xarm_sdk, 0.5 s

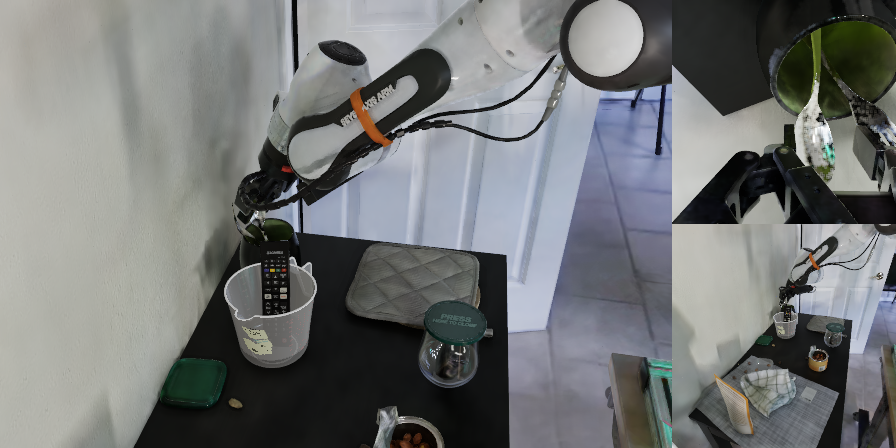R 723 -344 135, 45 -10 -89, 38 92 10, 49. Camera 378 588 785, 18 -80 -57, -98 -21 0
arm.set_servo_cartesian([722.8, -344.1, 134.5, 173.8, 27.0, 154.6])
arm.set_gripper_position(470)

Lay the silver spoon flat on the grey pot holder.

arm.set_servo_cartesian([724.1, -349.4, 137.1, 174.9, 27.8, 154.6])
arm.set_gripper_position(2)
